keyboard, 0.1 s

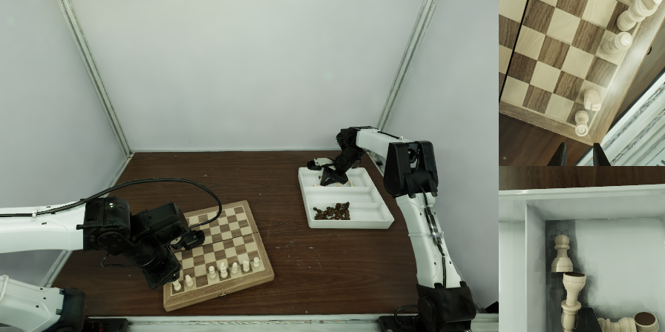R 283 637 673, -46 89 0, 3 1 100, 0. L -189 557 279, 18 97 14, 62 0 -79, 22. Camera 656, 0 63 78, 100 1 0

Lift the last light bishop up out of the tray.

R> r5 w1
